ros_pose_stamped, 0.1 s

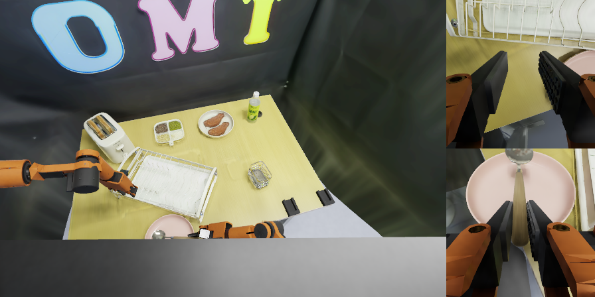R 237 112 107, 8 72 -69, 99 -12 -1, 13. L 386 355 201, 11 6 -99, -20 -98 -8, 31. Base. Camera 58 2 983, 57 -2 -82, -1 -100 1
right_pose: {position: {x: 0.2370, y: 0.1117, z: 0.1073}, orientation: {x: -0.688, y: -0.608, z: -0.295, w: 0.265}}
right_gripper: {position: 0.0133}
left_pose: {position: {x: 0.3863, y: 0.3547, z: 0.2012}, orientation: {x: -0.993, y: 0.104, z: -0.054, w: 0.034}}
left_gripper: {position: 0.0312}
base: {forward: 0.0000, left: 0.0000, turn_left: 0.000}

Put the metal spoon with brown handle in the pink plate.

right_pose: {position: {x: 0.2310, y: 0.1159, z: 0.0871}, orientation: {x: -0.684, y: -0.612, z: -0.294, w: 0.267}}
right_gripper: {position: 0.0000}
left_pose: {position: {x: 0.3863, y: 0.3547, z: 0.2010}, orientation: {x: -0.992, y: 0.104, z: -0.054, w: 0.035}}
left_gripper: {position: 0.0322}
